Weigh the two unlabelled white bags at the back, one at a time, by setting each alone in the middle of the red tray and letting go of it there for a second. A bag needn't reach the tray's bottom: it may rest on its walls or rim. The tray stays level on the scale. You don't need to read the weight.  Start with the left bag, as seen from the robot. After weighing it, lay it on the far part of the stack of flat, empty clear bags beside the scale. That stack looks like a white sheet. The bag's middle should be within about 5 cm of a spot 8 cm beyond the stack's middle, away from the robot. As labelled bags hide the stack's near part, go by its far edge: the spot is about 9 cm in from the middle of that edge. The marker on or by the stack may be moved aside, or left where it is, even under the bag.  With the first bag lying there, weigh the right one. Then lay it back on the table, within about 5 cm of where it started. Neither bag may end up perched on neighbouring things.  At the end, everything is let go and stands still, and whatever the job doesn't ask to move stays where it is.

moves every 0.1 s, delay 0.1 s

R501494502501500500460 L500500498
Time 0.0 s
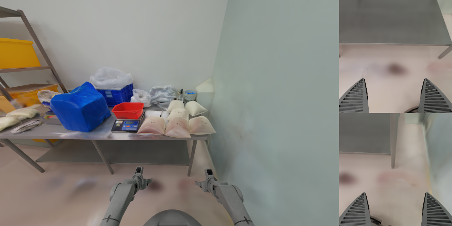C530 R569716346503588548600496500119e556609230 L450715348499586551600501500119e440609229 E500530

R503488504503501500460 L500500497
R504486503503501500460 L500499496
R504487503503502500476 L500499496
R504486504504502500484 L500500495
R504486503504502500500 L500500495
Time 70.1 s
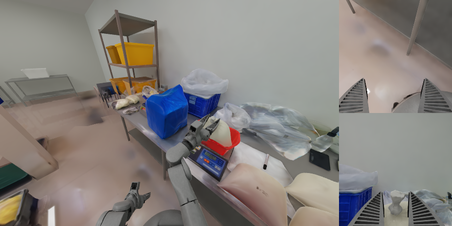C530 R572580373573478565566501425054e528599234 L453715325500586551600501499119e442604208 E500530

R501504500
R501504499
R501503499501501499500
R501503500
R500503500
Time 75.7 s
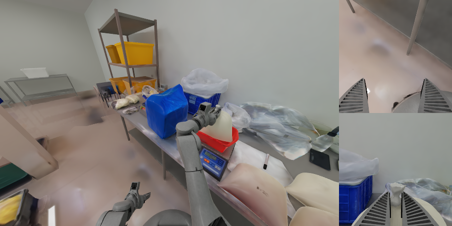C530 R584572389574501567567497426023e527598251 L453716325500586551600501499119e442604208 E500530

R504460498506502498490
R504460498505502498490
R504457498506502498490
R505456497507502499490
R505456497506502499490
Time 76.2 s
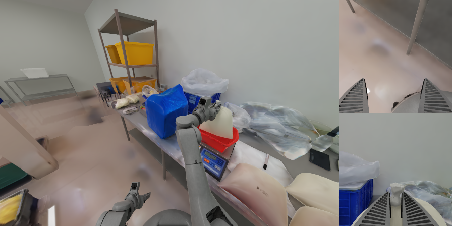C530 R583566391574502567567497426023e527596256 L453716325500586551600501499119e442604208 E500530

R506460496506502498490e502498511
R508459493506502498490e504499510
R507459492506502498490
R506458493507501499490
R506458493507501499490
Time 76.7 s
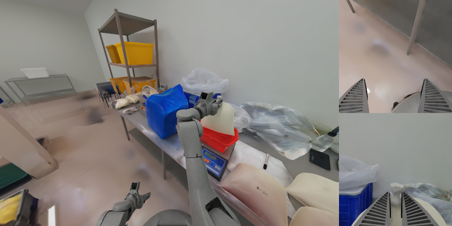C530 R584558392574502567567497426023e527595260 L453716325500586551600501499119e442604208 E500530

R507458492506502499490
R507458491506503498490
R507458491506502498490
R507461491506502499490
R507461491506502499490
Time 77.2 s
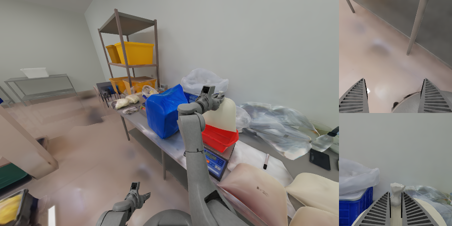C530 R585551392574502567567497426023e526593264 L453716325500586551600501499119e442604208 E500530

R507460491506502499490
R508459491507502499490
R508459491507502499490
R507460491506502499490
R508460490506502499490
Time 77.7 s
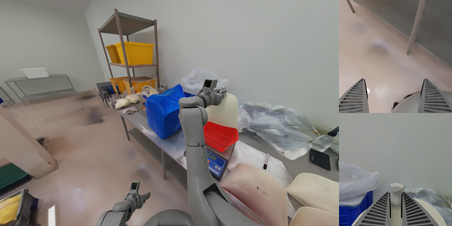C530 R585544392574501567567497426023e525591268 L453716325500586551600501499119e442604208 E500530

R508460490506502499490e502494512
R507463491506502499490
R511469490506502499490
R516474490506501499490
R520477489505502500490
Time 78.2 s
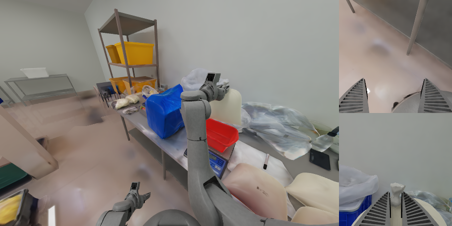C530 R588538392574500567567497426023e526590272 L453716325500586551600501499119e442604208 E500530

R521478488505502500490
R519477489506502499490
R520477489506502499490
R521478489506502500490
R518478489506502500490
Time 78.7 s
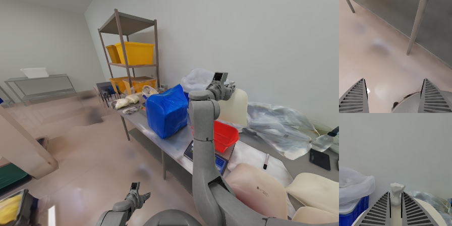C530 R596538390575501566566497425023e530591274 L453716325500586551600501499119e442604208 E500530

R517477489506501499490
R518477490505501499490
R520478489505502499490
R520477489506502499490
R519476489506501499490
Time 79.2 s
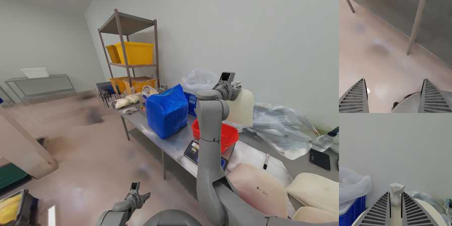C530 R603537389575501566566496425023e533592275 L453716325500586551600501499119e442604208 E500530

R519477489506501500490
R520477489506502500490
R517476490506502499490
R516476490506501499490
R517476490506501499490
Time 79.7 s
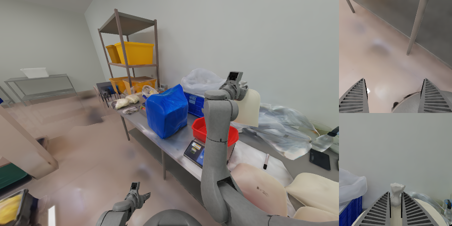C530 R610537387575501566566497425023e536593277 L453716325500586551600501499119e442604208 E500530

R519475489506501499490
R519475489506501499490
R518475489506501499490
R518475490506502499490
R518475490507502499490
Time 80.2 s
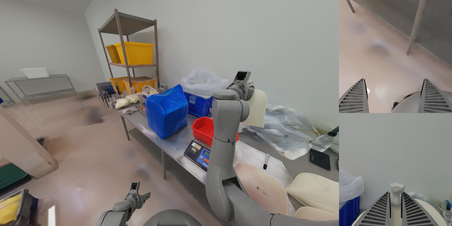C530 R617536386576502565565496424023e540594279 L453716325500586551600501499119e442604208 E500530

R516475490507501499490
R515475490506501499490
R517476490506501499490
R519475489506501499490
R518473489507501498490
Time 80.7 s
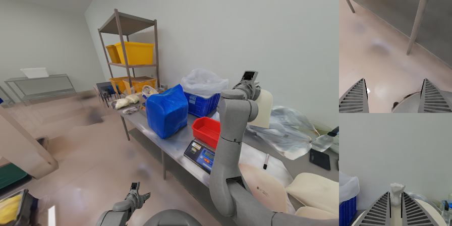C530 R625536385576502565565497424023e544595281 L453716325500586551600501499119e442604208 E500530

R517473489506501498490
R517474490506501498490
R517474489506501499490
R515473489507501498490
R513476488507501498490
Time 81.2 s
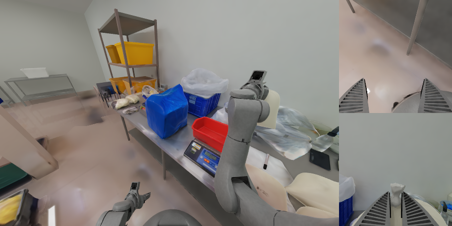C530 R632536383576502565565497424023e548595282 L453716325500586551600501499119e442604208 E500530

R512481487507501498490
R512482485507501498490
R512481485507501498490
R513480485507501498490
R512480485508501497490
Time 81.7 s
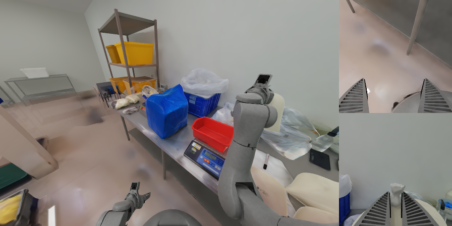C530 R636541380576504565565497424023e550598280 L453716325500586551600501499119e442604208 E500530

R510478486508501497490
R510479486507500497490
R511479486507500497490
R513479485507501497490e498503490
R513479484508501497490e497502490
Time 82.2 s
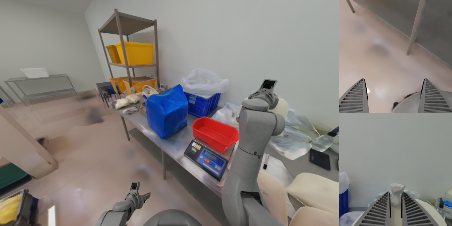C530 R641545377576504565565496424023e551601275 L453716325500586551600501499119e442604208 E500530

R512479484508501497490
R512479484507501497490
R509476486507501497490
R509475487508501497490
R511476486508501496490
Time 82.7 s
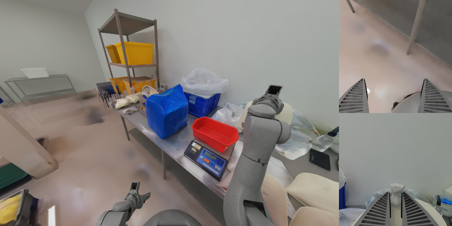C530 R645549374576504565565497424023e551603270 L453716325500586551600501499119e442604208 E500530

R512478485507501496490
R512478484507501497490
R511476485508501496490
R511475485508501496490
R510475486507501496490
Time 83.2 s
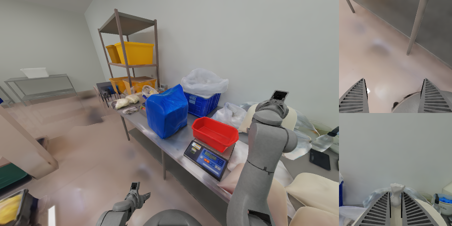C530 R650554370576504565565498424023e551605266 L453716325500586551600501499119e442604208 E500530

R507478488507501496490
R504479491508500496490
R503482493507500497490
R503485492506501497490
R504485492506501496490e505504486
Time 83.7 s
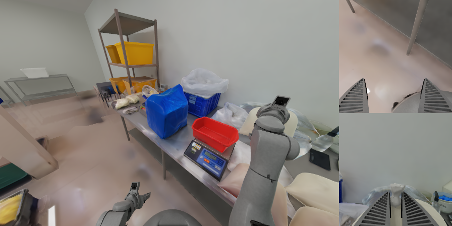C530 R651560369576505565565498424023e550606261 L453716325500586551600501499119e442604208 E500530

R505484492507501496490e507505484
R505478491506502496490
R506477490506502496490
R506479491507501496490
R505484492507501496490
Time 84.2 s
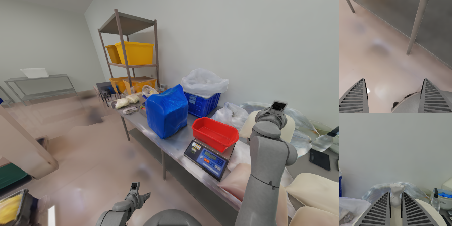C530 R652566368576505565565498424023e551608255 L453716325500586551600501499119e442604208 E500530

R505485492506501496490e506503486
R505484492506501496490e509503486
R506482491506502496490
R507475491507502496490
R506477492507502496490
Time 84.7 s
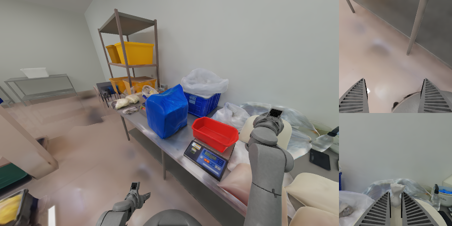C530 R652573368576506565565498424023e552609249 L453716325500586551600501499119e442604208 E500530

R505480492507501496490e507502488
R506483492506501496490e509503486
R507483492506501496490
R508481490507502496490
R507481491507502496490
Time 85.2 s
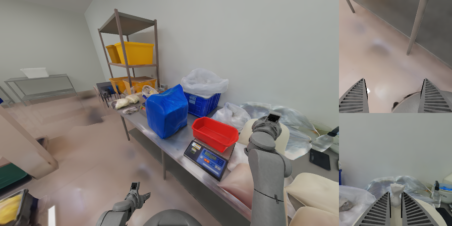C530 R653579367575506565565498424023e553610245 L453716325500586551600501499119e442604208 E500530

R505478493506502496490
R506477493506502496490e509502492
R507478492507502496490e510502489
R505481494507501496490
R505482494507501496490
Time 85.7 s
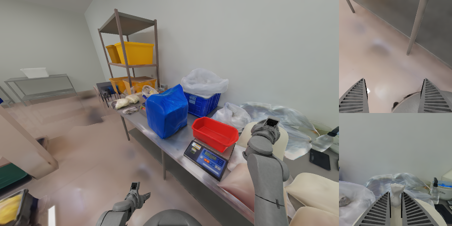C530 R654586367576507565565498424023e554610241 L453716325500586551600501499119e442604208 E500530

R506482493506501496490
R507482492506501496490
R506476493507501496490
R505476495507501496490e508501493
R505478496507501496490e508501492
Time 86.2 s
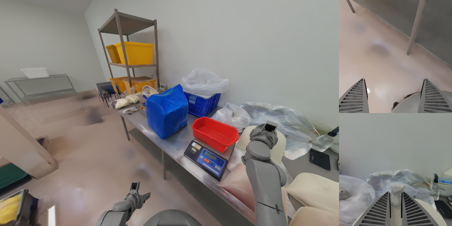C530 R654592366576508565565499424023e554610237 L453716325500586551600501499119e442604208 E500530

R505481495506501495490
R504481495507501495490
R503481496507501495490
R503481497507501496490
R503482497506501496490
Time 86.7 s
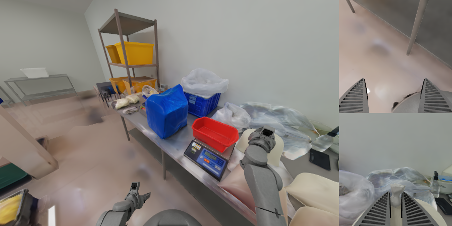C530 R655598366576507565565499424023e556610234 L453716325500586551600501499119e442604208 E500530

R503483497505501496490
R504485495505501496490e507500492
R505489494505501496490e507500491
R506493493504500496490
R506497493502500497490
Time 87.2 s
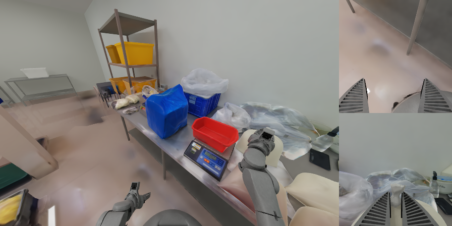C530 R656600365577503564564501423023e557610232 L453716325500586551600501499119e442604208 E500530

R507501493
R506504494
R504504496
R507502502499500500490
R510501508498499501490
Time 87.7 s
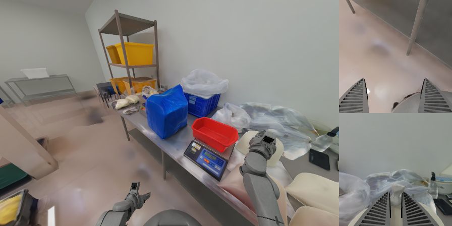C530 R658602364577501564564502423024e558610231 L453715325500586551600501499119e442604208 E500530

R511500512497499502490
R509500512497499502490
R508500512497499502490
R508500511497499502490
R507500509497499502490
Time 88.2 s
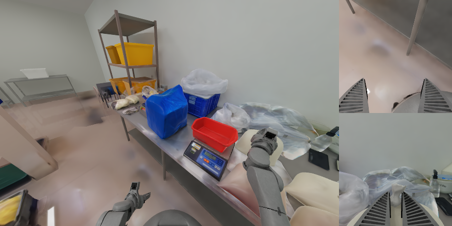C530 R663602369576506565565501424024e561611237 L453715326500586551600501499119e442604208 E500530

R506500508
R506500508498499501490
R506500508
R505500507498499501490
R504500506
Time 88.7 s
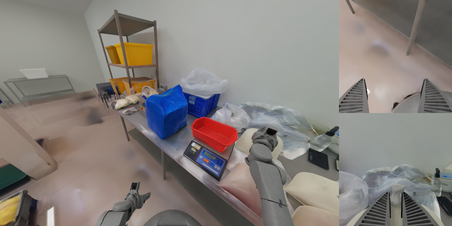C530 R666602372575510565565501424024e563611242 L453715325500586551600501499119e442604208 E500530

R504500506499499501490
R504499505
R503499505499499501490
R502499505
R502499505499499501490
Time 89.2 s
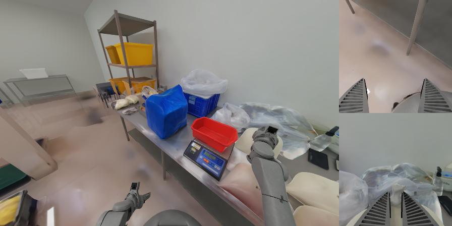C530 R667602374575512565566501425024e564611245 L453715325500586551600501499119e442604208 E500530

R502499504
R502499504
R501499504
R501498504499499500490
R502498504
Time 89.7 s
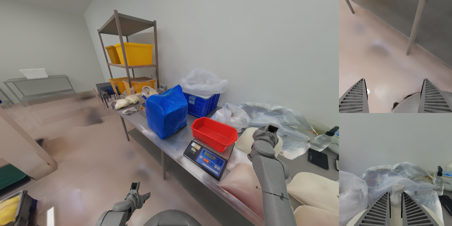C530 R668602375574514566566501425024e565611246 L453715326500586551600501499119e442604208 E500530

R502499504
R502498503500500501490
R502498503
R501498503
R501498504500499500490
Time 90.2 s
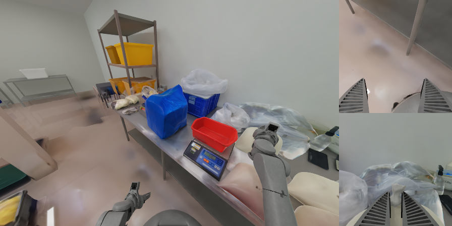C530 R669602376574515565566501425024e566611248 L453715326500586551600501499119e442604208 E500530

R501498504
R502498504
R501498503499499500490
R500498502
R500498501
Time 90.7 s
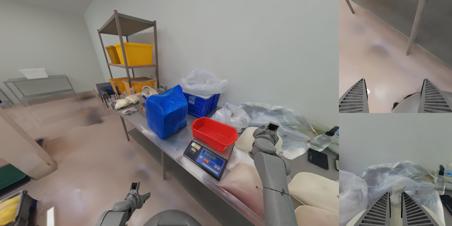C530 R669603377574516566567500425024e567611249 L453715325500586551600501499119e442604208 E500530

R500498501
R500498501
R500498501
R500498501
R500498501
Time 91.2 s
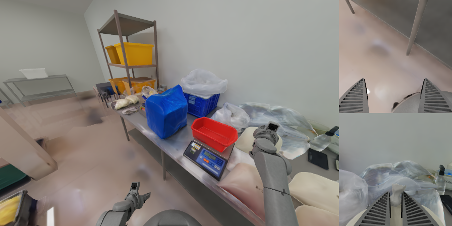C530 R669603377573516566567500426024e567611249 L453715325500586551600501499119e442604208 E500530

R500498501
R500498501
R500498500
R500498500
R500498500
hold
R499494496502500499490
R497491491503500498490
R497488488503500497490
R498485487504501496490
R500486491503502497490
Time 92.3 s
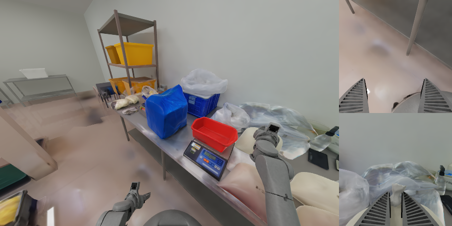C530 R667602374573514567568500427024e566611245 L453715325500586551600501499119e442604208 E500530

R505485489503502497490
R509483486503501497490
R512482482503502497490
R514480481504502496490
R514484491503502498490
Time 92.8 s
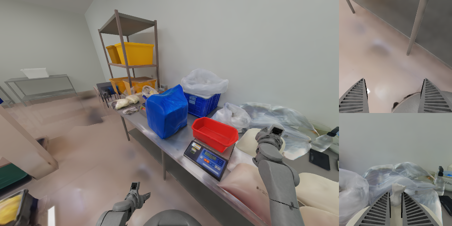C530 R668602370572513568568500427024e566611241 L453716325500586551600501499119e442604208 E500530

R514488500502501499490
R514490506501500500490
R514492508500500500490
R513495509500500500490
R513497509499500501490
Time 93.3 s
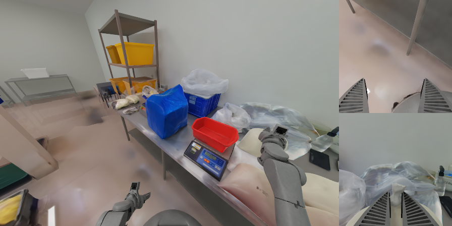C530 R673602372571515569569500428024e569611244 L453716325500586551600501499119e442604208 E500530

R513500508
R511501507499500501490
R511502507498500503490
R511503508496500504490
R511504509495500504490
